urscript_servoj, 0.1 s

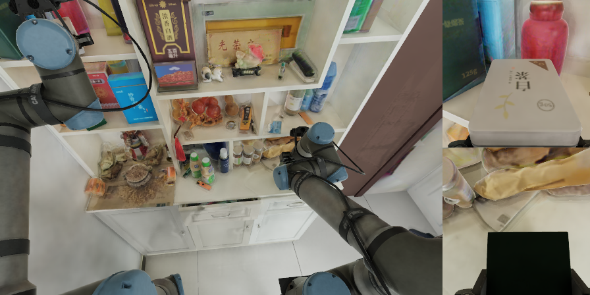R joints -80 -86 -126 -40 86 14, 501 -369 175, 34 -2 -94, -8 -100 0, 75. L joints -76 -81 -83 -38 102 -5, 592 368 704, 85 41 -35, 44 -90 0, 77. Camera -44 -18 972, 64 -4 -77, -8 -100 -2
servoj([-1.3878, -1.4955, -2.1956, -0.7065, 1.5074, 0.2409]) # right
rq_move(37) # right
servoj([-1.3332, -1.4130, -1.4430, -0.6713, 1.7855, -0.0843]) # left
rq_move(30) # left

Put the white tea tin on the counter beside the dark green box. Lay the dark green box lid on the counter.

servoj([-1.3882, -1.4840, -2.1828, -0.7268, 1.5074, 0.2405]) # right
rq_move(39) # right
servoj([-1.3338, -1.4178, -1.4283, -0.6811, 1.7858, -0.0847]) # left
rq_move(100) # left
